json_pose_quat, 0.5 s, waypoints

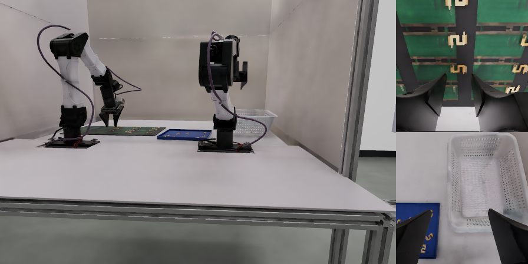R 233 -332 236, 90 -7 -43, -8 -100 0, 94. L 301 279 39, 38 0 -92, -1 -100 -1, 43. Camera -890 -273 226, 98 8 -18, 8 -100 0
{"right": {"position": [0.233, -0.332, 0.236], "rotation": [0.019, 0.845, -0.032, 0.533], "gripper": 0.094}, "left": {"position": [0.301, 0.279, 0.039], "rotation": [0.003, -0.981, 0.005, -0.195], "gripper": 0.043}}

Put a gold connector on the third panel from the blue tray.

{"right": {"rotation": [0.020, 0.845, -0.033, 0.534]}, "left": {"position": [0.228, 0.090, 0.065], "rotation": [0.043, -0.961, -0.177, -0.207], "gripper": 0.039}}
